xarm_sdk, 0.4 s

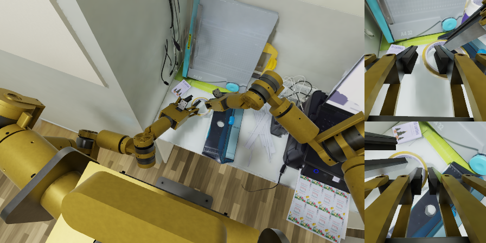R 476 18 98, 32 35 -88, 76 -65 2, 10. L 458 85 100, 79 -21 -58, -25 -97 0, 32. Camera 18 -27 989, 34 13 -93, 36 -93 0
right.set_servo_cartesian([476.4, 18.4, 98.5, 178.7, -28.3, 50.3])
right.set_gripper_position(93)
left.set_servo_cartesian([457.7, 85.1, 99.8, 179.7, -54.9, -14.2])
left.set_gripper_position(297)

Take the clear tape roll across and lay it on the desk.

right.set_servo_cartesian([476.5, 18.5, 98.7, 178.7, -28.4, 50.3])
right.set_gripper_position(0)
left.set_servo_cartesian([457.6, 85.5, 94.7, 180.0, -54.8, -14.4])
left.set_gripper_position(292)
